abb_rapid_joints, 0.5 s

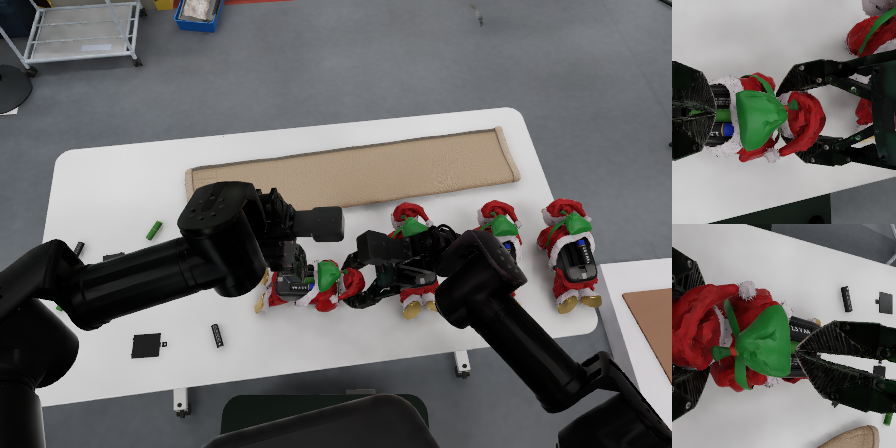R joints -25 -34 40 -103 7 31 69, 399 -43 59, -4 64 -77, 100 7 0, 47. L joints -66 32 -76 -110 3 69 -69, 411 43 114, -8 -25 -97, -100 7 7, 0. Camera 152 -10 922, 41 -2 -91, -1 -100 1
T_ROB_R: MoveAbsJ [-25.5,-33.9,40.0,-103.3,7.4,31.2,69.2], vmax, fine, tool0;
T_ROB_R: g_MoveTo 47.1;
T_ROB_L: MoveAbsJ [-65.6,32.1,-76.5,-109.6,2.7,68.7,-69.5], vmax, fine, tool0;
T_ROB_L: g_MoveTo 0.0;

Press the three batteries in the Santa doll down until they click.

T_ROB_R: g_MoveTo 2.2;
T_ROB_L: MoveAbsJ [-64.1,30.9,-76.9,-105.9,2.2,66.0,-68.0], vmax, fine, tool0;
